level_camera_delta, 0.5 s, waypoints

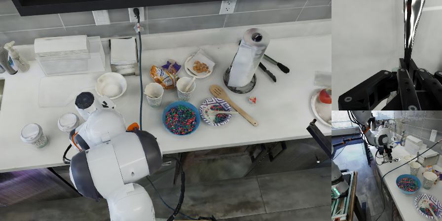R -267 1226 544, 2 99 14, -100 2 0, 9. Camera 1268, 1 89 46, 100 -1 0

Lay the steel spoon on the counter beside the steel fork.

R491519510502501502491
